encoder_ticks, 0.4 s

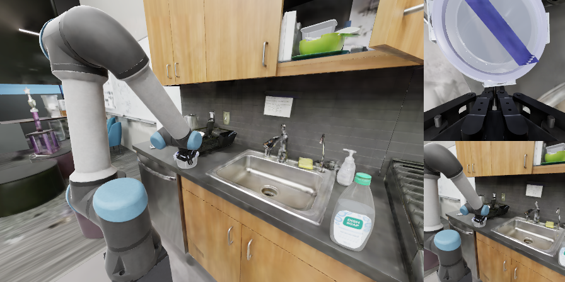R joints -164 -83 135 -161 -89 -52, 414 263 181, 31 10 -95, 89 -38 25, 1. Camera -72 -413 568, 67 68 -31, 70 -71 -3
184,1106,3579,219,1032,1455,1

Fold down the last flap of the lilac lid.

194,1115,3568,220,1029,1464,0
